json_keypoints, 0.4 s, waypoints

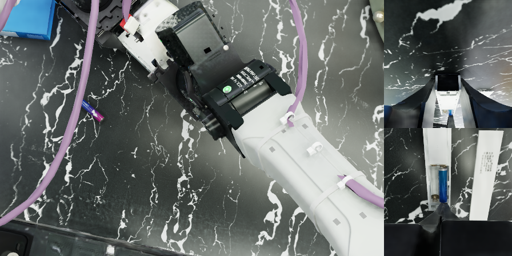R 294 25 38, 24 39 -89, 85 -52 1, 0. L 359 143 15, -5 -11 -99, 85 -52 1, 28. Camera 143 -9 767, 13 3 -99, 22 -98 0
{"right": {"points": [265.1, -21.6, 144.9, 285.9, 30.3, 38.2, 303.0, 19.9, 38.4]}, "left": {"points": [365.3, 156.4, 133.8, 379.4, 130.7, 15.0, 338.2, 155.9, 14.4]}}

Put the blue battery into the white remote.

{"right": {"points": [268.0, -18.2, 143.4, 288.9, 35.1, 37.4, 305.9, 24.6, 37.4]}, "left": {"points": [362.9, 159.4, 110.2, 368.6, 144.6, -10.3, 336.0, 164.8, -8.2]}}
